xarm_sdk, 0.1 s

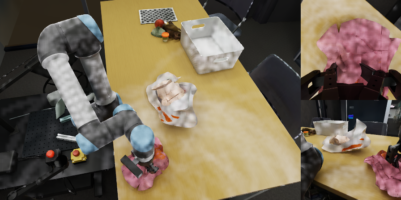R 134 -381 87, 0 0 -100, -25 97 0, 36. Camera 6 -629 945, 32 50 -80, 84 -54 0
arm.set_servo_cartesian([133.6, -381.2, 87.3, 180.0, 0.2, -165.4])
arm.set_gripper_position(363)

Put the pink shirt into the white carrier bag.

arm.set_servo_cartesian([133.1, -381.8, 104.2, 180.2, 0.1, -165.4])
arm.set_gripper_position(173)
